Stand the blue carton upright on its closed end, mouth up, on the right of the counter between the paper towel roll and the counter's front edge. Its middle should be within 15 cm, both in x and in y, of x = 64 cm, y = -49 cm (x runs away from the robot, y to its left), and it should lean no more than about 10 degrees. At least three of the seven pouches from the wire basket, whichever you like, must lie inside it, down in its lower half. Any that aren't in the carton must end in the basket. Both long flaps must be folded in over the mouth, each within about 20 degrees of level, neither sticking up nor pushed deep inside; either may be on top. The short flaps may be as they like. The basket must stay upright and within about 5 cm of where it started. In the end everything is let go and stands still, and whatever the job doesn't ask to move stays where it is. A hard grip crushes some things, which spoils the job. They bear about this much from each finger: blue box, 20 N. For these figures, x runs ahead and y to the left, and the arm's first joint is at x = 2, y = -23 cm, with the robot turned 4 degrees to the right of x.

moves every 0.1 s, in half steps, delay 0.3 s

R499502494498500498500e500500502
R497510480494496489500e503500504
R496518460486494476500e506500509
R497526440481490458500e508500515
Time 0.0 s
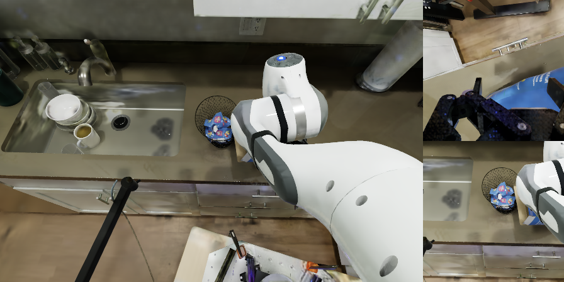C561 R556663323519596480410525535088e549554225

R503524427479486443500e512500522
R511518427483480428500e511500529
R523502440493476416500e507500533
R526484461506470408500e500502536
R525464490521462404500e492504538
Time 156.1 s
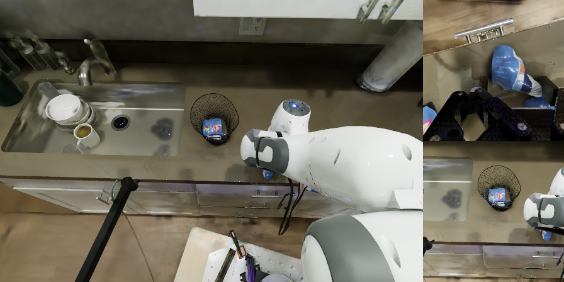C561 R555703331498600492404500528070e552557249

R501502494500500498489
R501502496498500498489
R502502498498500500489
hold
hold
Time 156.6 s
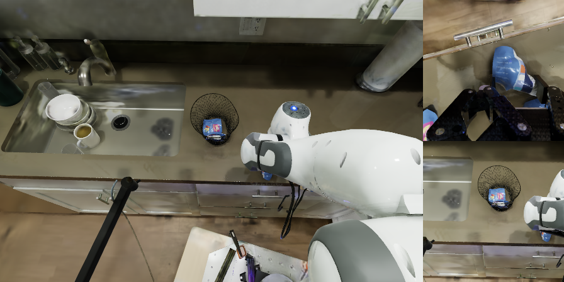C561 R554702330498600493404500529055e553557248

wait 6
R502498498
R502494498
R502488498
R502484498
R502484500
R502484502
R501484506
R501484506
R501484506
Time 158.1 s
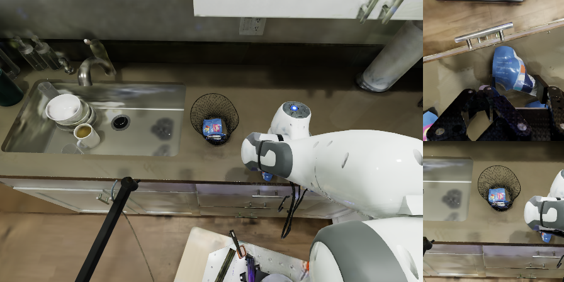C561 R554702329498600492404500529055e554557248

R501484506
R501484508
R499488508
R499492506
R500496502
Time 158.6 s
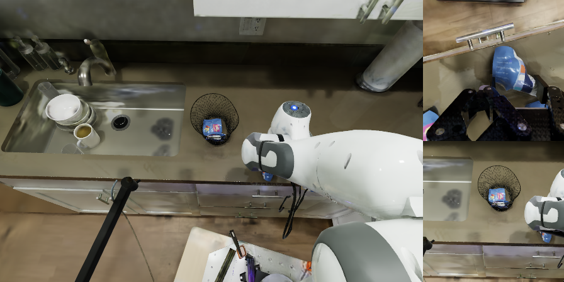C561 R555701330498600492404500528055e554556247

R500500500
hold
hold
hold
R508490501501500492490
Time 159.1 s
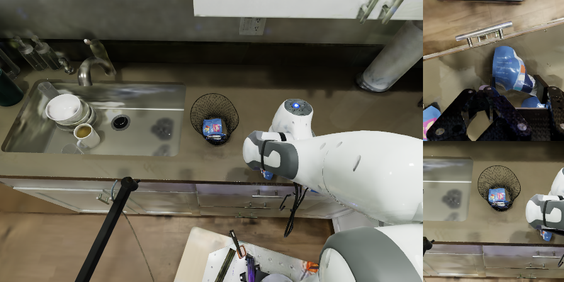C561 R555700330498600493404500529055e556556246

R518476501500500486490
R522464501499484484490
R522456501499468484490
R524460500498458484490
R526466500498452484490
R526478498493450483490
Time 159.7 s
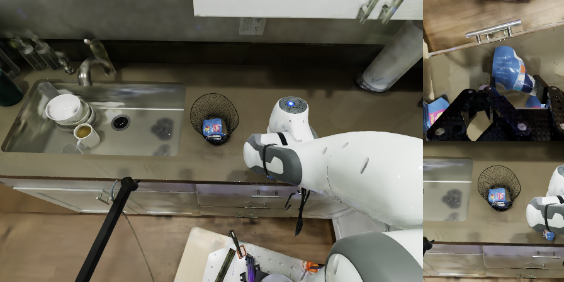C561 R558696330507599492403509522055e557556244

R526486498491446481490
R514494500484416490490
R504498501478388499490
R496498503471368507490
R494500501467358509490
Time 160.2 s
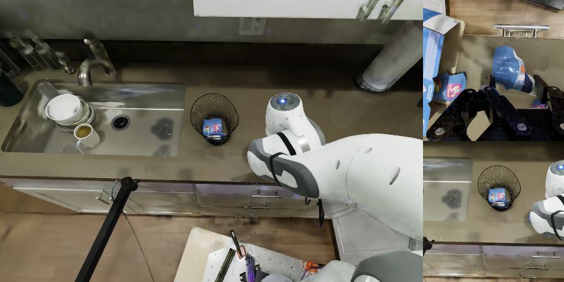C561 R564692330522597493403521490055e561555241

R502500502470382501490
R512500502474408490490
R521502503479428483490
R521504505480438479490
R521506505480442477490
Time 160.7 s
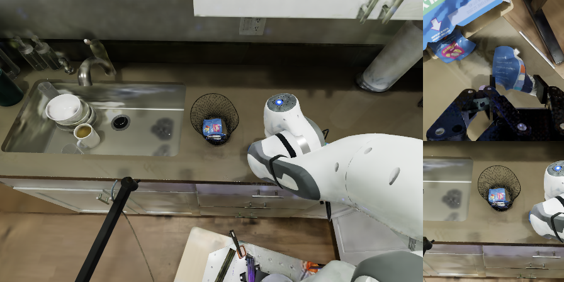C561 R566692330525597493432513428055e561555241

R521508507478444475490
R525524502483460482490
R530540499488474490490
R534540495493484495490
R540534494496488499490
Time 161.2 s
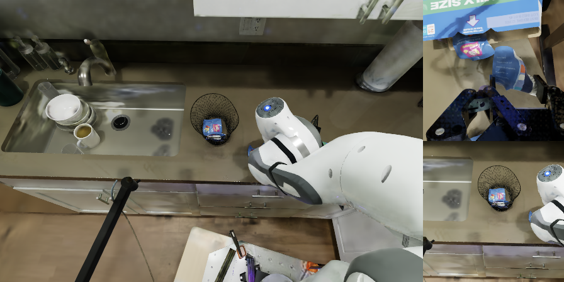C561 R573692329541591494464510407055e559555242

R539526490498490502490
R532520487499490506490
R517516489501492508490
R506516487501492508490
R500516486502492510490
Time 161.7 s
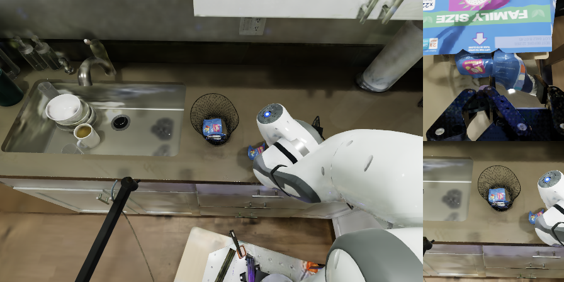C561 R583695327547588491468508406055e557556245

R496516485502492510490
R494514487504492510490
R494516489504492510490
R492518489504492510490
R494520489504494510490
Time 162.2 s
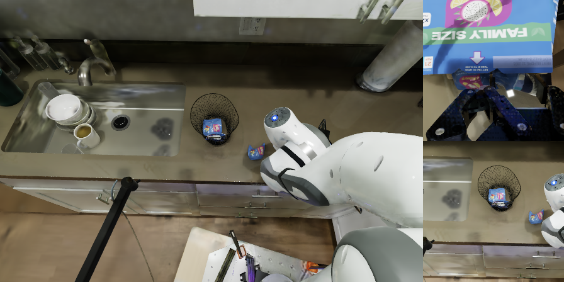C561 R587696324547588491468507405055e559556245

R491518491504494510490
R487516496504494510490
R484514499504494510490
R482512501504494510490
R482512501504494510490
